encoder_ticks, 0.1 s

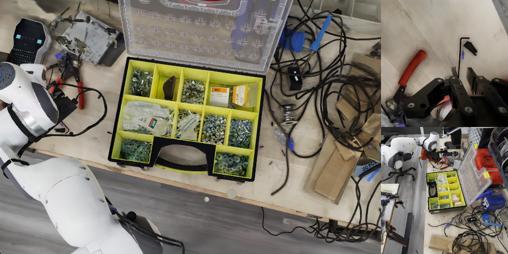R joints 42 64 8 -52 -9 116 -7, 552 559 49, 0 -2 -100, -82 57 -1, 23. Camera 359 89 1247, 20 5 -98, 23 -97 0
2521,2778,2137,1462,1945,3366,1969,23

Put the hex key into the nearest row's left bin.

2518,2792,2142,1481,1951,3368,1968,23
